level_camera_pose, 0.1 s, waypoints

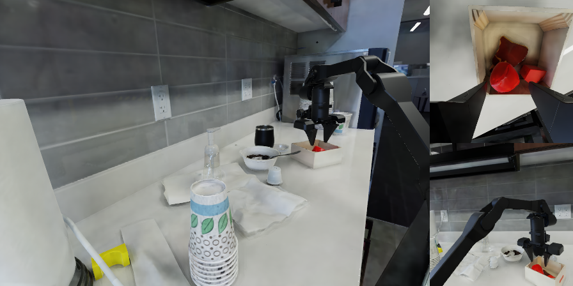R 376 251 776, 4 100 -2, 94 -4 34, 59. Camera 342, -1 29 96, 100 5 0
R594563444504600498594496534059

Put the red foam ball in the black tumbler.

R594565444504600498594497535060
